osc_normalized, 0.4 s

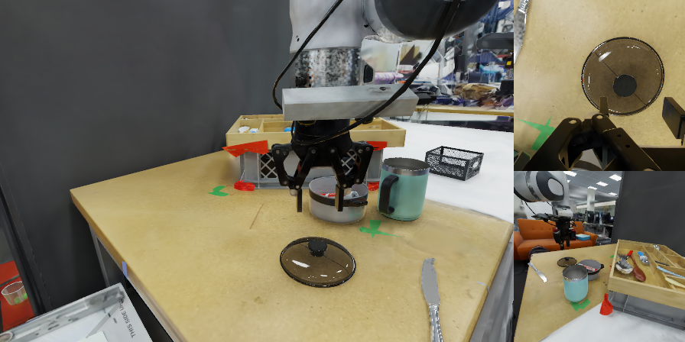R 501 210 109, -1 0 -100, 80 61 0, 56. Camera 323 564 304, 61 -72 -34, -77 -64 -4

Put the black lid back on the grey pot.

[0.002, -0.009, -0.013, -0.001, -0.006, 0.001, -0.27]
